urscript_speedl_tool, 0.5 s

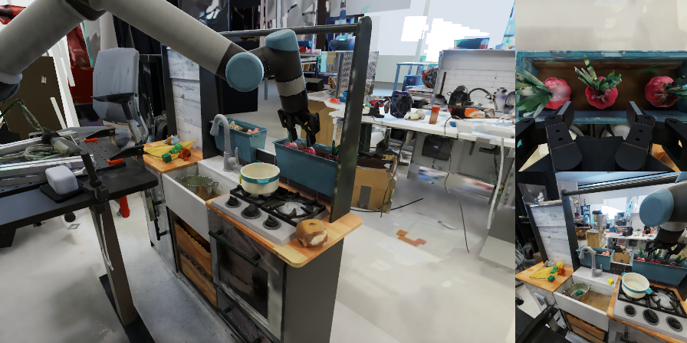R 135 249 839, 27 94 22, 66 -1 -75, 60. Camera 451, 0 39 92, 100 0 0

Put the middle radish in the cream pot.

speedl(in_tool([0.000, 0.003, 0.054, 0.00, -0.02, 0.00]), a=5)
rq_move(74)
